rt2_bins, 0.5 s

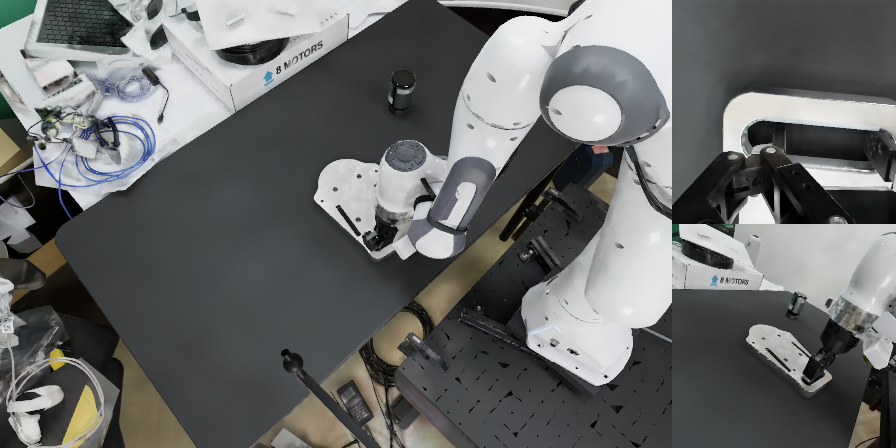R 375 99 12, 0 0 -100, 13 99 0, 56. Camera 118 527 1034, 32 -33 -89, -71 -70 0

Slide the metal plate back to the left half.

0 132 170 128 128 128 140 82
